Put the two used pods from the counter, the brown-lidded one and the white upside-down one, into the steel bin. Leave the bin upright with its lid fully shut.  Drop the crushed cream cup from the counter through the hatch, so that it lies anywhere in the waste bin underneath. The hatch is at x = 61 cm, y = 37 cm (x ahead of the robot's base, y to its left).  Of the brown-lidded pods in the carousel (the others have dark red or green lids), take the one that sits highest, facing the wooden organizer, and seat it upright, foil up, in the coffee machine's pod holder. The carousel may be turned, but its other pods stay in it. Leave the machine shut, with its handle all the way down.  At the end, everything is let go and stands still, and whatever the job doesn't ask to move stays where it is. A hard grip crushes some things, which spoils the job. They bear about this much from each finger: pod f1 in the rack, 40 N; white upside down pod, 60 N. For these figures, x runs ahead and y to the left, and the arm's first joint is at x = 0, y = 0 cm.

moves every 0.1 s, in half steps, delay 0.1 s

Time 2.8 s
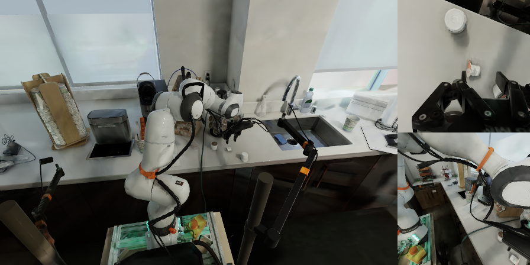C537 R551707502501600499410500456056e478594421

R502500508
R501502504
hold
hold
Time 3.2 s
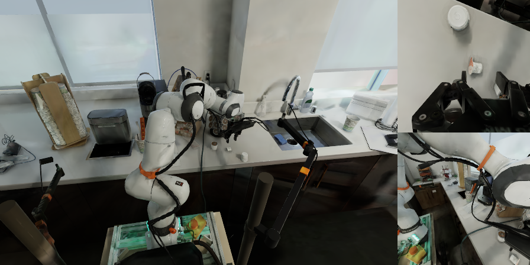C537 R552706503500600500410500456056e478595421

hold
R497498497
R497498497
R497498497
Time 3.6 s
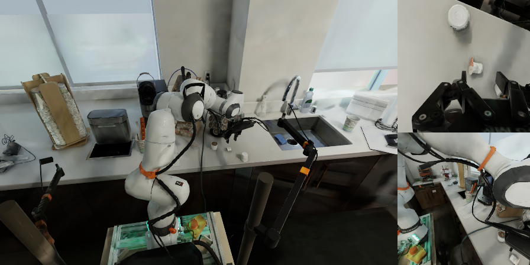C537 R552707503500600500410500456056e478595421

R498498499
R499498498
hold
R494518508500512500500
R490536516500524500500
